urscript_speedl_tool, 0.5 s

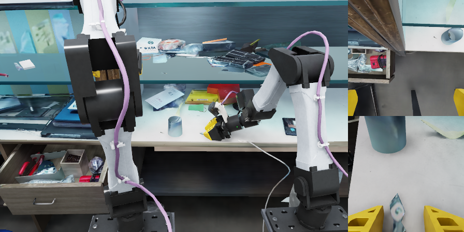R 120 528 776, -86 45 22, 25 -1 97, 33. L -164 243 650, -2 88 47, 100 1 2, 93. Camera 540, -1 51 86, 100 1 0

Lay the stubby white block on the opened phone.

speedl(in_tool([0.000, 0.000, 0.001, 0.00, 0.01, -0.01]), a=5) # right
rq_move(201) # right
speedl(in_tool([0.000, 0.000, 0.000, 0.00, 0.00, 0.00]), a=5) # left
rq_move(0) # left
